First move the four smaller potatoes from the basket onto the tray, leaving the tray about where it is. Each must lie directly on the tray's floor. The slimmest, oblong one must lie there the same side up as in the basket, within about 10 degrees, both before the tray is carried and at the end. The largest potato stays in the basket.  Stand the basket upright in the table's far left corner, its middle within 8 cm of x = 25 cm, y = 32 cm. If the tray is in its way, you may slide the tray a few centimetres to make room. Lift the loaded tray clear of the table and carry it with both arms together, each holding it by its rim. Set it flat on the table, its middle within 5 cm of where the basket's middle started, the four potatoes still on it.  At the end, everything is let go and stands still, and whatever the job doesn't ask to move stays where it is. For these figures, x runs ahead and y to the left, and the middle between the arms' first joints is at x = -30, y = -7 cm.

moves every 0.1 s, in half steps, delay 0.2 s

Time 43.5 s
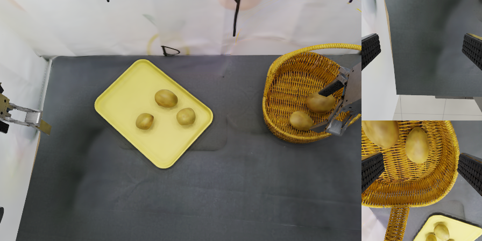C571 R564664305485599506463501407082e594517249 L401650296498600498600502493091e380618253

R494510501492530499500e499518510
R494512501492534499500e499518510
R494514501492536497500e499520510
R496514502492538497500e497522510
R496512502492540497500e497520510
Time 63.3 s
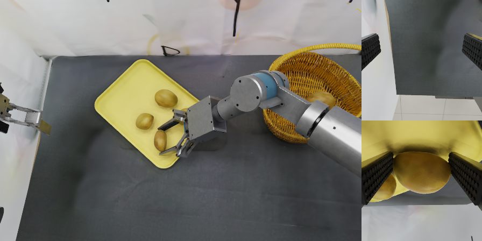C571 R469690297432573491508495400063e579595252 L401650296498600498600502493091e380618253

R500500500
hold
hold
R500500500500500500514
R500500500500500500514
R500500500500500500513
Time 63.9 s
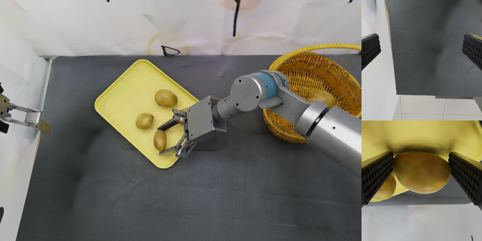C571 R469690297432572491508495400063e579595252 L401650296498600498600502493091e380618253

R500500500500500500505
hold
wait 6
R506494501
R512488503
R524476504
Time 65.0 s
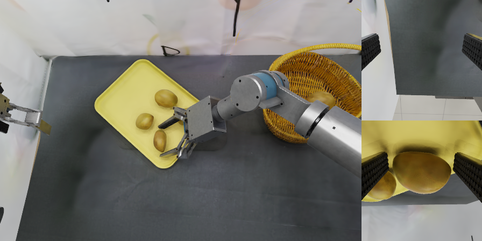C571 R469690297432572491508495400074e580595252 L401650296498600498600502493091e380618253

R535466505
R539454509
R541446508
R523430510500498496460
R505420512499496490460
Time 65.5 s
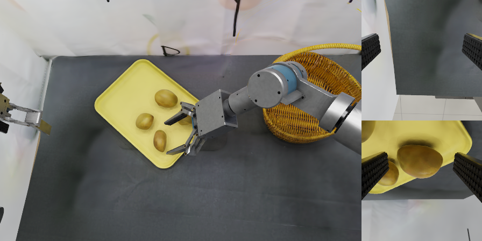C571 R475681298432572491508495400074e588591254 L401650296498600498600502493091e380618253

R487434511499494490469
R473446510499494492488
R482472504
R494490501
R496496498
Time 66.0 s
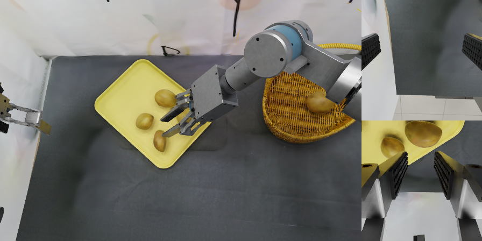C571 R475665300437577488511494401031e586580258 L401650296498600498600502493091e380618253

hold
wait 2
R498502500e502498500
R494506503496508502500e504494502
R493512507490520503500e510486503
R493518513486528505500e512478505
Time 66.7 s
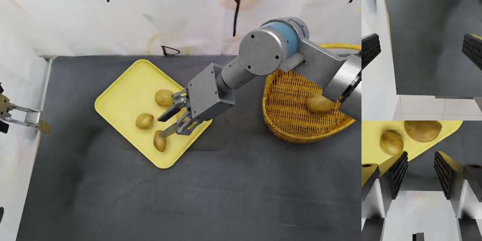C571 R474665300437577488510493401031e585578258 L401650296498600498600502493091e380618253

R500526522486534505500e512474505
R513530537484542503500e515470507
R529532556482550504500e513466507
R548532570484554503500e512462505
R564530583488554501500e512462505
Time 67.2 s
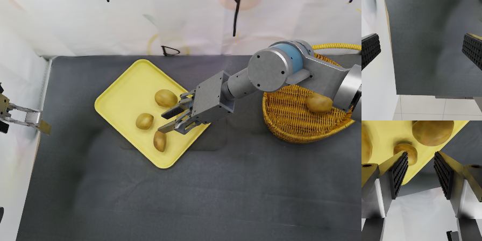C571 R475672306432573499479478405031e588573259 L401650296498600498600502493091e380618253

R574526588490550501500e510466503
R576518582494544501500e508470503
R564510567498536500500e508476501
R542506540500520500500e504484502
R518502516500508500500e500494500
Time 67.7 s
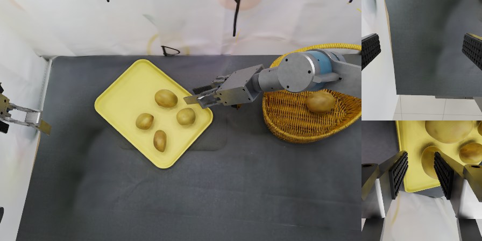C571 R492678327435573522440469426031e591564260 L401650296498600498600502493091e380618253

R502500504
hold
hold
hold
R492508501
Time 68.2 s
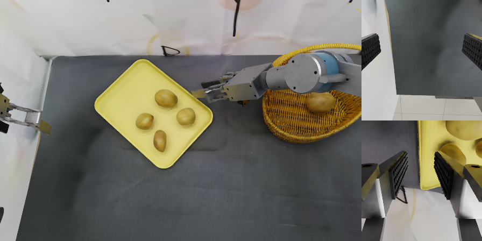C571 R496679331437573526435469431031e592563260 L401650296498600498600502493091e380618253

R486518499
R484522497500498500494
R484522499500498500494
R486524501
R488526499
R490524501500500500493
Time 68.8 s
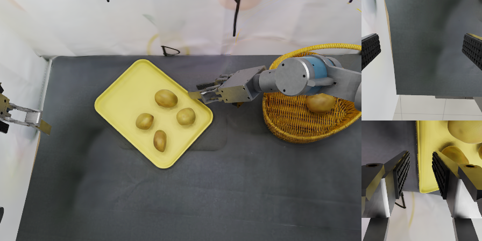C571 R493683331437573526435469430027e588567260 L401650296498600498600502493091e380618253

R488522503500500500493
R492516501500500500495
R494512499
R498506500500500500480
R500502500500500500480
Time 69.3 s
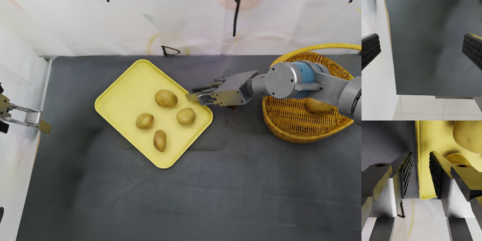C571 R491688332437573526435469430020e585573259 L401650296498600498600502493091e380618253

R500500500500500500491
R500500500500500500494
R500500502500500500494
R500500500500500500494
R504500498
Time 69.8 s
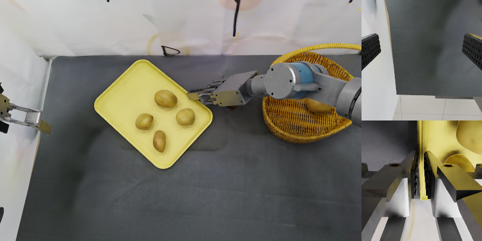C571 R491689332437573526435469430007e585573259 L401650296498600498600502493091e380618253

R510500497500504500494
R515500491500508500494
R519500486500508500494
R523500486500508500494e520476502
R525500486500510500494
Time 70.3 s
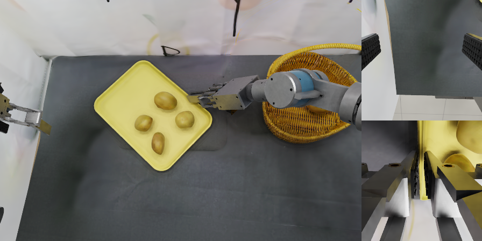C571 R491689329437573528433468432007e586571260 L401650296498600498600502493091e380618253

R523500486502508498494
R523500486502508498494
R523498486500508500494
R523498486500508500494
R523500486500510500494
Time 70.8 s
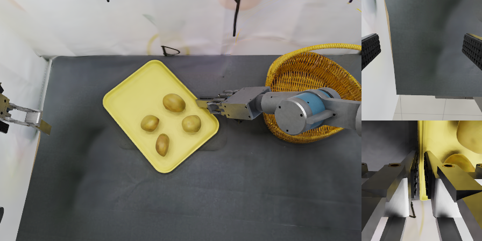C571 R497689326440573534427468439007e588563261 L401650296498600498600502493091e380618253

R523500486502510500494
R519500486502508500494
R519500486500508498494
R515500489500506498494
R509500493500504500494
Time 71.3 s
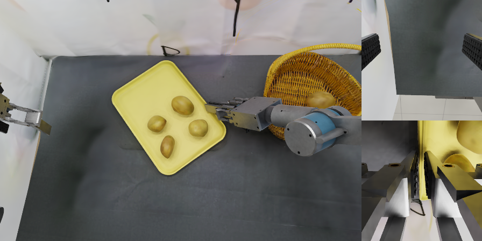C571 R503689322443573539422468446007e587557261 L401650296498600498600502493091e380618253

R506500495500502500514
R502500498500500500514
R500500500500500500512
hold
hold
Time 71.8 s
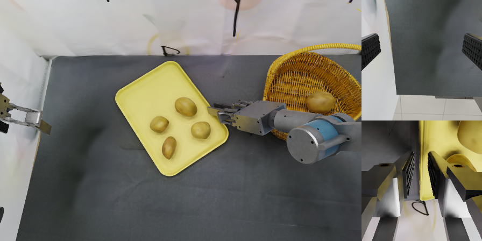C571 R505689321445573540421469448017e585554261 L401650296498600498600502493091e380618253

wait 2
R504486496
R509472493
R515464491502500500514
R519464486502500500514
R524454476506494499510
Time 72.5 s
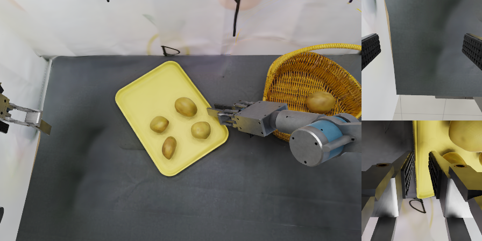C571 R506685319444573540421469447020e586550260 L401650296498600498600502493091e380618253

R527444467512488499500
R521454470514486499500
R514468475514486497500
R507484485508492499500
R502494498e512500499
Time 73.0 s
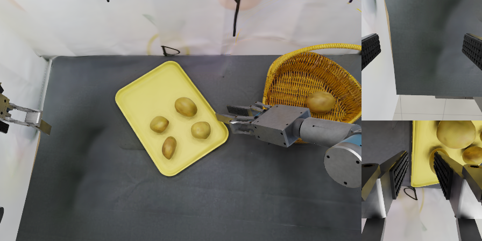C571 R512675311442570541425475439031e593540258 L401650296498600498600502493091e380618253

hold
hold
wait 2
R505502471499490492500e490482497
R529510401496466474500e475442486
R585516330492442455500e463402469
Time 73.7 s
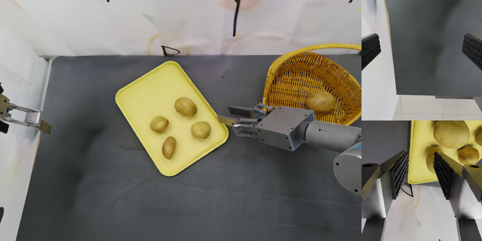C571 R513673310441570541427477436031e594536257 L401650296498600498600502493091e380618253

R658514295490432439500e455378450
R717502304490436431500e452378438
R723486343488450437500e456398438
R656480408492470459500e470436455
R563488468499486484500e488474479
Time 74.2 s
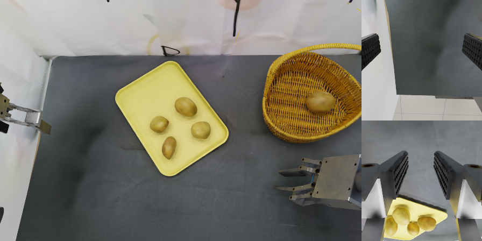C571 R549676264469595508461495408031e586514248 L401650296498600498600502493091e380618253

R512496495
hold
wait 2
Re486500499 L506500503500502498500e500500502
Re486500499 L525502514502510496500e507498505
L550504526503520492500e513494509
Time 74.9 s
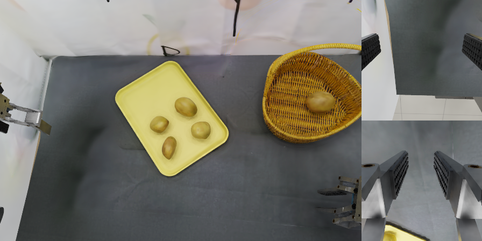C571 R563674257481598504469498405031e582507243 L401650296498600499600501493091e380617254

L579504535503530486500e519492514
L604502543504538482500e524488520
L627500547508546477500e530484521
L647496547510552473500e534482523
L665490545511554471500e539478527
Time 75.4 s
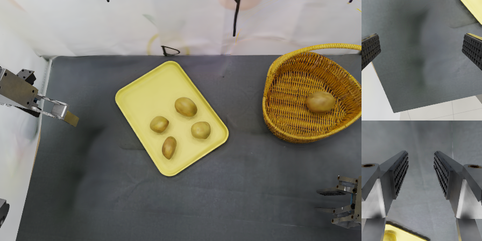C571 R563674257481598504470498405031e581507243 L420651304510599500594490467091e385615257

L678482540515556469500e543474528
L688474533517558468500e545470528
L693466527519558466500e547466530
L695458521523554466500e548464526
L692452515525552466500e550462524
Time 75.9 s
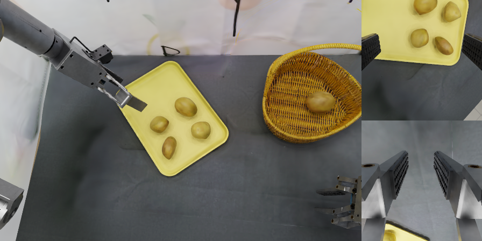C571 R562674257480598504470498405031e581507243 L466647315538592500558476423091e395609264

L686448509527548465500e550458524
L675444506527542467500e550458520
L663442505529538469500e550456518
L651442507530534471500e548456516
L635446508530528473500e545456514
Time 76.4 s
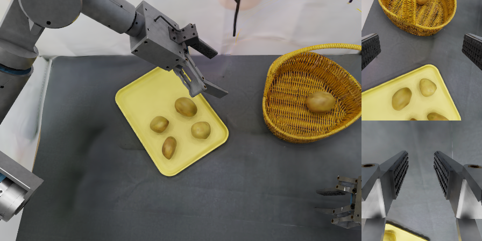C571 R562674257480598504470498405031e581507243 L514635318564576497511488401091e408599270

L621446511530522477500e541460510
L604452513528518479500e539462507
L587456512524514482500e533466505
L570464514521510486500e528470503
L555470513519506490500e522476502
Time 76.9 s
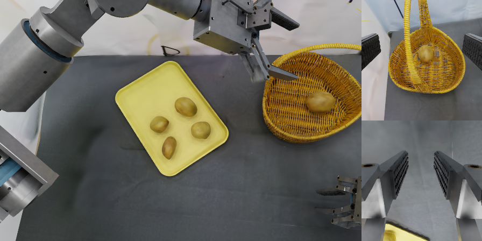C571 R562674257480598504470498405031e581507243 L547622321579561500487516402091e419589273

L539478509513504493500e516484501
L520488504508504495500e510490501
L508496503e504496500
hold
hold
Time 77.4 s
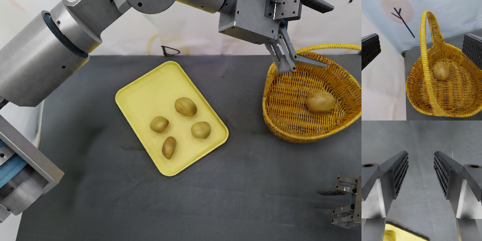C571 R562674257480598504470498405031e581507243 L557616324584555503484529406091e423584273

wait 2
Re484500497 L510502497500500500487
Re484500497 L520508496500500500487
L524510496500500500478
L524510496500500500487
L524508496500500500479e512482501
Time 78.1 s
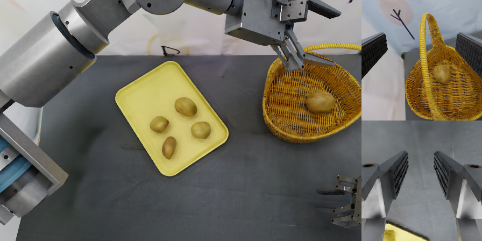C571 R563673257481598504471498404031e579507243 L560617323584555502484529406077e426583273

L522510498500500500486e512480501
L522510500500500500479
L522514500500500500487
L524514500500500500479
L522514500500500500486
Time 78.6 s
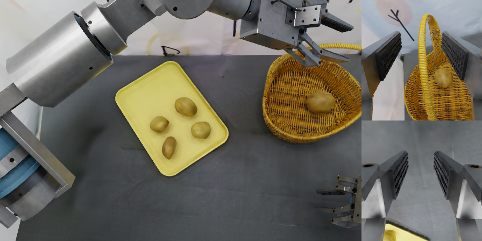C571 R562673257481598504470498405031e579507243 L566620323583555503484529406045e430580272

L514506499500500500464
L504502500500500500472
L500500500500500500484
L500500500500500500492
L500500500500500500492
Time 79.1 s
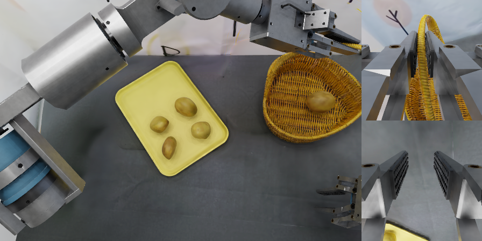C571 R562673257480598504470498405031e579507243 L570623323583555503484530406009e434579271

L500500500500500500492
L491478493500496500492
L483456487500492500492
L470434481502488500492
L460420476502482500492
L453418472502478500492
L451420468504476500492
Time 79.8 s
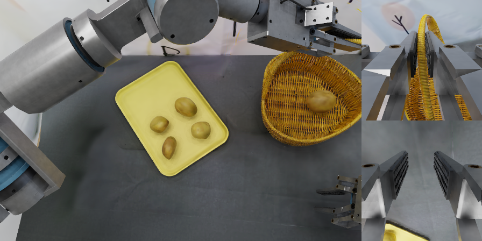C571 R562673257480598504470498405031e579507243 L565612319583555509492528404009e426581273

L447424467504472502492e482530496
L445426465504470502492e509538487
L446426463502470500492
L442430457502470500492
L438430457504468500492e534494493
